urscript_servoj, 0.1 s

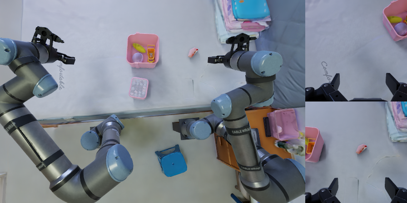R joints -72 -55 -111 -78 81 15, 379 -400 425, 47 -2 -88, 0 -100 2, 88. L joints -58 -67 -103 -81 74 59, 450 371 416, 41 -8 -91, -48 -87 -14, 88. Camera 90 -6 1091, 13 -5 -99, -9 -100 4
servoj([-1.2500, -0.9514, -1.9386, -1.3588, 1.4050, 0.2703]) # right
rq_move(0) # right
servoj([-1.0209, -1.1713, -1.8048, -1.4094, 1.2855, 1.0374]) # left
rq_move(0) # left

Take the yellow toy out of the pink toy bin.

servoj([-1.2790, -1.4459, -1.6817, -1.2963, 1.3586, 1.3477]) # left
